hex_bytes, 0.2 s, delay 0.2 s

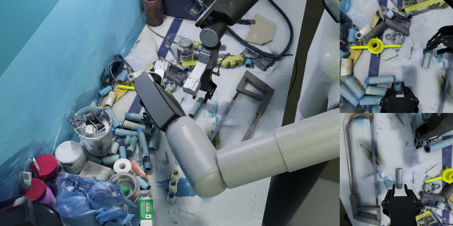R 99 1047 831, -9 99 -15, -88 0 48, 33. L -46 1075 733, 4 98 21, 99 0 -17, 29. Camera 1090, 0 81 59, 100 0 0

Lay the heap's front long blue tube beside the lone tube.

7AA7E478F80A81281783781D80B77E7F8801800D19
